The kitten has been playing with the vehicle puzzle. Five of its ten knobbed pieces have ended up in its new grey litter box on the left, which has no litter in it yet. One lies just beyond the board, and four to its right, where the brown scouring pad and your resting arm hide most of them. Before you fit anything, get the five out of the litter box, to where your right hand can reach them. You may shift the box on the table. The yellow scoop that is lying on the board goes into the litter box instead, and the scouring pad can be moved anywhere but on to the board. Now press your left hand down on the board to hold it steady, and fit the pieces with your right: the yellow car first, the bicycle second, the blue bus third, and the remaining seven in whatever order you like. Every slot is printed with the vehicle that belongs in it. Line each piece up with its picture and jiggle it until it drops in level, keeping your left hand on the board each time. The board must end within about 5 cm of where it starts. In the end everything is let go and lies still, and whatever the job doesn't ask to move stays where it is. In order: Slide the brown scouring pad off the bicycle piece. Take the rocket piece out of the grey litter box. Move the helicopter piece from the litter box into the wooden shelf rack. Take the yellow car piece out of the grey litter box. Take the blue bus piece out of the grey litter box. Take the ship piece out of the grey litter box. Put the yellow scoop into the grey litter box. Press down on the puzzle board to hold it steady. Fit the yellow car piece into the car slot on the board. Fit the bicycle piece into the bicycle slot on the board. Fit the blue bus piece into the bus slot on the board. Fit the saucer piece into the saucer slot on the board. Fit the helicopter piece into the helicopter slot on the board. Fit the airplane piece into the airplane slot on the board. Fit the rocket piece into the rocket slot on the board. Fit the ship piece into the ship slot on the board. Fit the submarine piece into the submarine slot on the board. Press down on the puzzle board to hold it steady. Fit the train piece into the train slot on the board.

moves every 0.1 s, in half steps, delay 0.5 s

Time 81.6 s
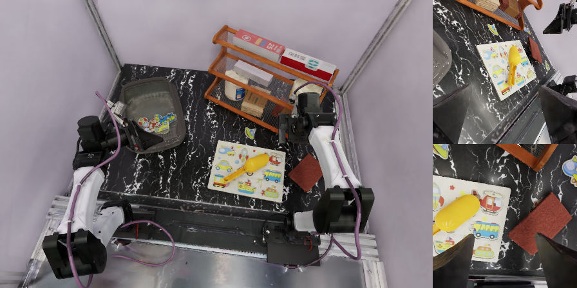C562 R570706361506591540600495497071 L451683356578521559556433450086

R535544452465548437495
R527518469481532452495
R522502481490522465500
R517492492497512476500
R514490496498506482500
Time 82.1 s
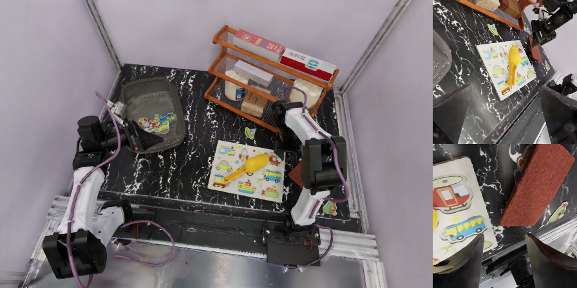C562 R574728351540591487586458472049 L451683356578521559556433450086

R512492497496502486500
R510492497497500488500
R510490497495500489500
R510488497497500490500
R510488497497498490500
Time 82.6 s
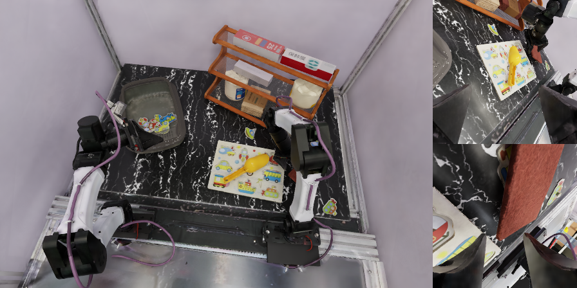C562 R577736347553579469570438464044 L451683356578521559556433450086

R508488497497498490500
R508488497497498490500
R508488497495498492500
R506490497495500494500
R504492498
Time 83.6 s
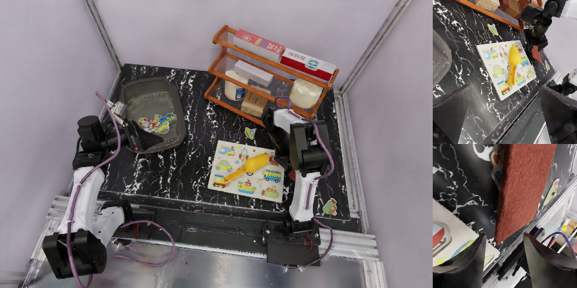C562 R578736347557576468567435464044 L451683356578521559556433450086

R500514500
R500526500502504502500
R502534500
R502542498
R500538496
R499532494
R500524496
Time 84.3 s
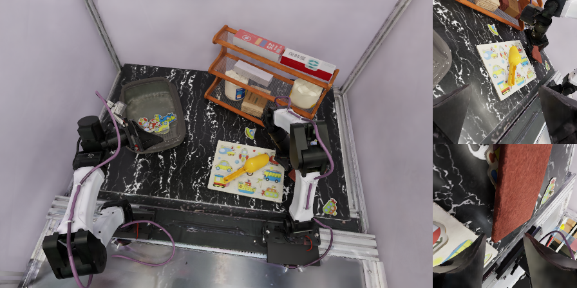C562 R578736346558575467566433465044 L451683356578521559556433450086

R500518496
R503514492
R509514487
R518514482
R528512479
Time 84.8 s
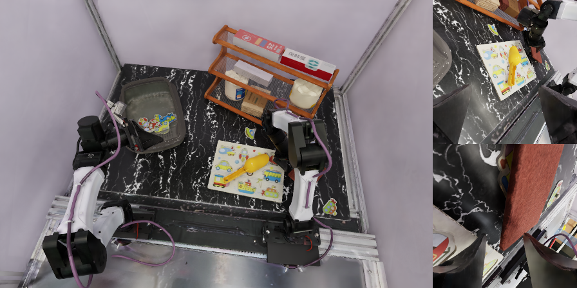C562 R578740347558575467566434464044 L451683356578521559556433450086

R536508478
R538502482
R531496491506498501500
R524494497508496501500
R514494502508496501460
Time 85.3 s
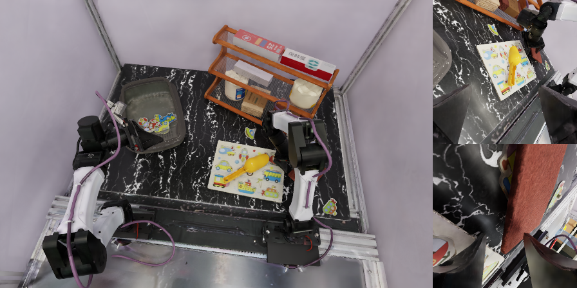C562 R579741346557575466565433464044 L451683356578521559556433450086

R510496501506496501460
R508496501506498503471
R492518515515502510487
R484528520518504514490
R482530518518504516491
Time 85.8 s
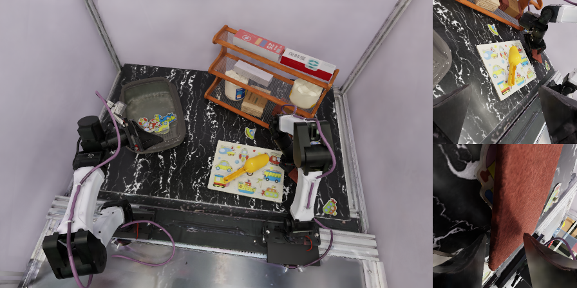C562 R584742342557574463565432465036 L451683356578521559556433450086

R482530518518504516491
R480530518518504516491
R480530518518504516491
R480530520518504518491
R480530520518506518491
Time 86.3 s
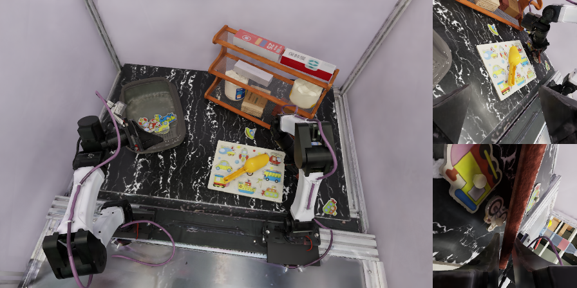C562 R588738339563567462561426471010 L451683356578521559556433450086

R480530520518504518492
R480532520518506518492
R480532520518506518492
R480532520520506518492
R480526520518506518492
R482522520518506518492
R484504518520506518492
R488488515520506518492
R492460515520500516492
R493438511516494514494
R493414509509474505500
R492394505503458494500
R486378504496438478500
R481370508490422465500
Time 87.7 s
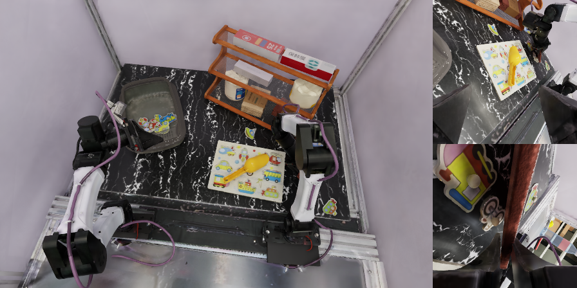C562 R589736340563568463561427469006 L451683356578521559556433450086

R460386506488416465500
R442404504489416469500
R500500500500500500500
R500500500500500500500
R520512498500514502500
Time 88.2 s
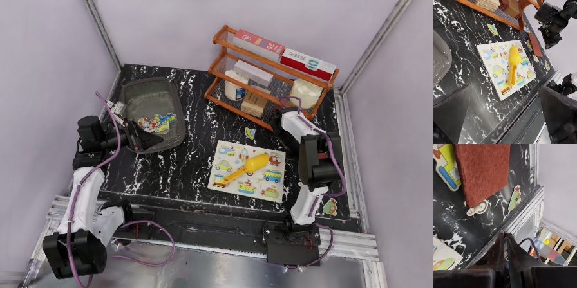C562 R586720341570568480564427478000 L451683356578521559556433450086

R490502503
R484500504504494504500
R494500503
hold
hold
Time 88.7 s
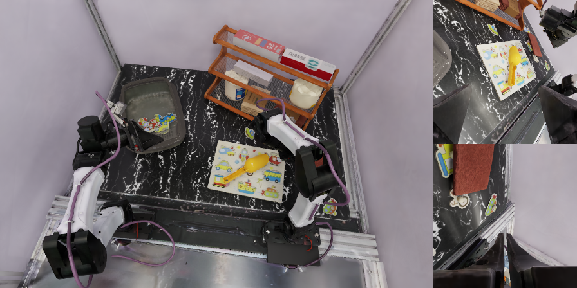C562 R582711342580559497559419497000 L451683356578521559556433450086

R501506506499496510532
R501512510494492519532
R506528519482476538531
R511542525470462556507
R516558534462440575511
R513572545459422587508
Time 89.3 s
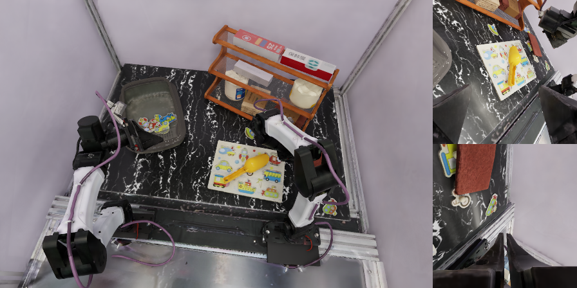C562 R581711342581559499559419499000 L451683356578522559556433450086

R508582555464404595513
R503584566473392600508
R496584569487384598513
R492582573501380599508
R485578568512388587510
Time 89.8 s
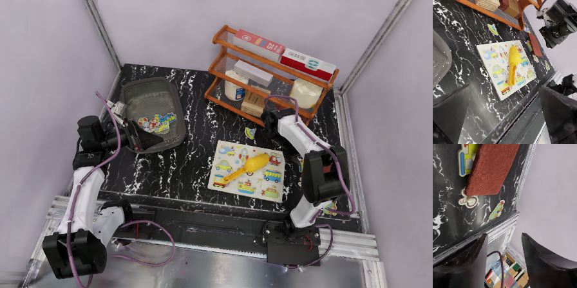C562 R584714344564577500576437518041 L451683356578522559556433450086

R481578562519398578505
R471566549519422560500
R468550540519442544500
R467536530517462530500
R472532521514476521500
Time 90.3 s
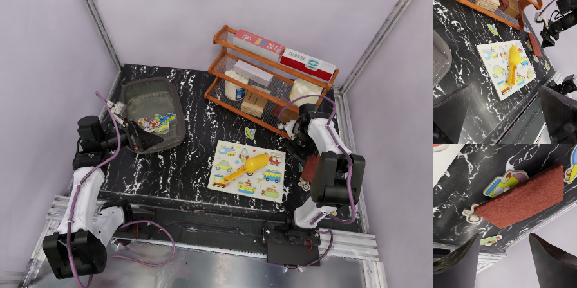C562 R592725350514599504576487564059 L451683356578522559556433450086

R475530515510486517500
R481530512506490513500
R483526510506492513500
R483522508506494513500
R483518508506494513500
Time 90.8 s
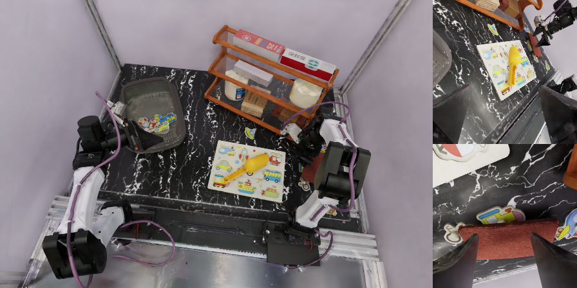C562 R593733355485599508551500586063 L451683356578522559556433450086

R483518506506496513500
R483516506505496511500
R483516506503496512500
R484514504503496512500
R489510505503498508500
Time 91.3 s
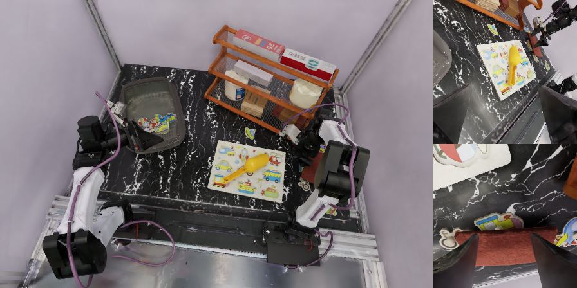C562 R592735356484598509548500588063 L451683356578522559556433450086

R494506503503498506500
hold
hold
hold
hold
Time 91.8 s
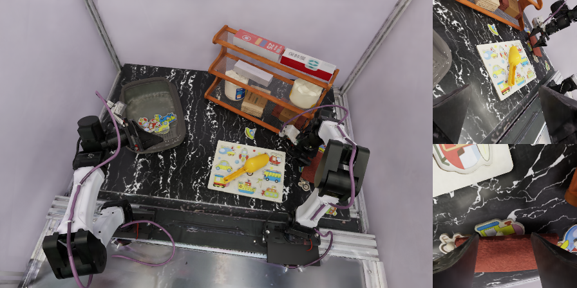C562 R591737357480597510547500589063 L451683356578522559556433450086

hold
R502504498
R502508498
R508516495498500498500
R511522493496500496500
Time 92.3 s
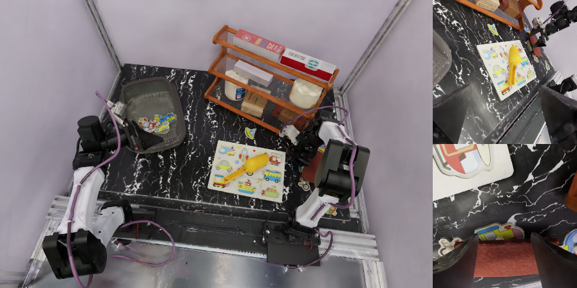C562 R590738357477597511546500589063 L451683356578522559556433450086

R521524490
R531522487
R540514481
R546508479
R546502479
R546500479
R542500479500496496500
R538498480498496496500
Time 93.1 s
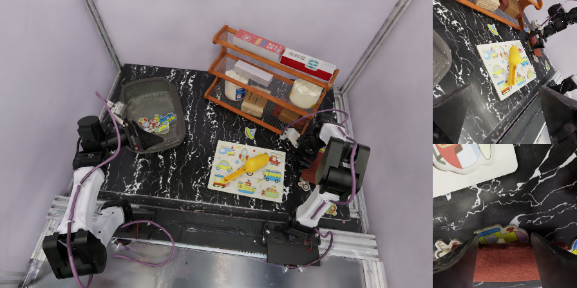C562 R593742355477597509546502589063 L451683356578522559556433450086

R526500481498496496500
R516500484496496496500
R509498487496496496500
R505498487496498496500
R505498487494498499500
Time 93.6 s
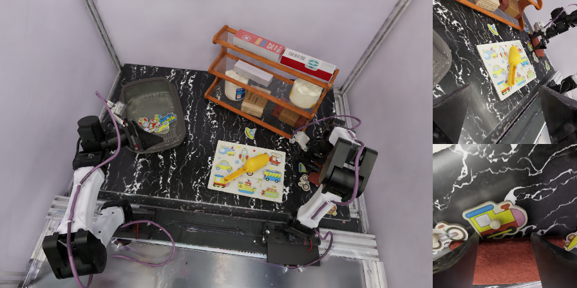C562 R601742352478597512547500588063 L451683356578522559556433450086

R505498487494500499500
R503498488494500499500
R503498490
R503498492
R504498496
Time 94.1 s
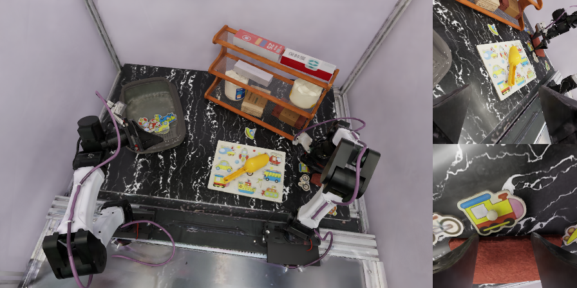C562 R604743352478597512546499589063 L451683356578522559556433450086

R504498498
R504498502
R504498504
R502498504
R503498506
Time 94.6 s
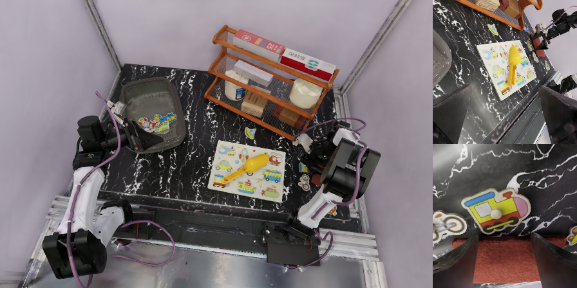C562 R604743350478597510546501589063 L451683356578522559556433450086

R503498506
R503498506
R502498504
R500498504
hold
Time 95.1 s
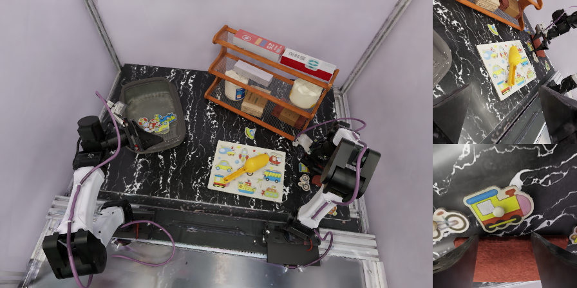C562 R604743349478597509546502589063 L451683356578522559556433450086

hold
R498492502 L500488500
R496486502 L500476500
R491460505502502500500 L495464509501502508500
R485436506502504500500 L488452519504504516500
R469402511508520499500 L471480545506510536489
R451374515514536500500 L457524565504514554489
R422358523525564505496 L437584585502524574481
R400356527532588513500 L424622593504532588488
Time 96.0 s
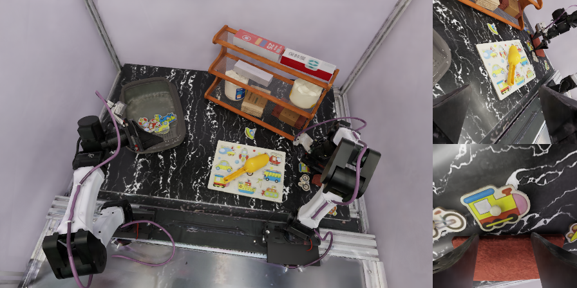C562 R604742350479597509546502589063 L451682355578522558556433451086

R383362533539606526493 L416638594505544596481
R373366538544616535495 L413642590505554598489
R386380543545614543494 L413628588506566594482
R400392545545608545500 L415624588504574592489
R432418542537588540500 L418626579497576583485
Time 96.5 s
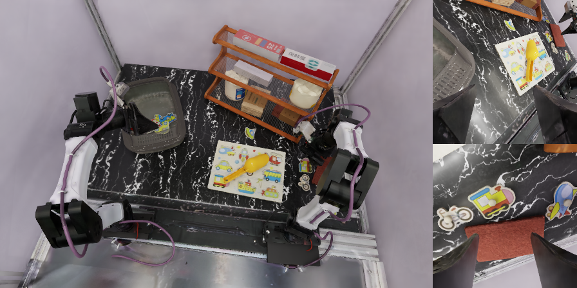C562 R598724354483596520559493580061 L446680369575539553566449445068

R454436539532568533500 L421626571490576578492
R479458530525546521500 L433614552487570564493
R491468527519530512500 L442602539484562554500
R496474523517518506500 L460572517486548540500
R498478518517510504500 L470546505489536527500
